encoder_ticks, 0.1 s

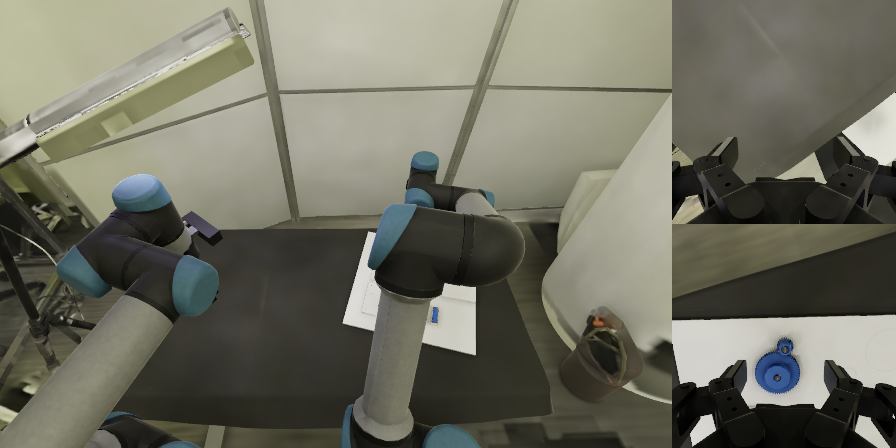R joints -198 -58 88 -119 -90 2, 675 -327 92, 0 0 -100, -34 -94 0, 70. L joints -204 -117 115 -90 -90 17, 331 247 320, 2 -2 -100, -66 -75 0, 85. Camera -113 -48 970, 69 -2 -72, -5 -100 -2
-203,1390,3044,689,1019,2071,70,-274,715,3358,1030,1019,2247,85

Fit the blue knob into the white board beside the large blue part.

-204,1366,3028,723,1021,2070,85,-274,715,3358,1030,1019,2247,85
